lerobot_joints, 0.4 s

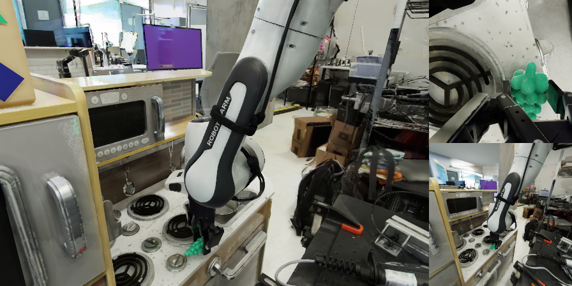R joints 2 59 0 -105 -2 164 -71, 585 30 21, 0 -1 -100, -97 25 0, 41. Camera 241 402 506, 60 -71 -36, -76 -65 3
{"j1.pos": 2.3, "j2.pos": 58.7, "j3.pos": 0.2, "j4.pos": -105.4, "j5.pos": -1.8, "j6.pos": 164.4, "j7.pos": -71.0, "grip.pos": 49}

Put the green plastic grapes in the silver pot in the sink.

{"j1.pos": -1.2, "j2.pos": 52.4, "j3.pos": 0.6, "j4.pos": -106.9, "j5.pos": -1.5, "j6.pos": 159.6, "j7.pos": -73.2, "grip.pos": 2}
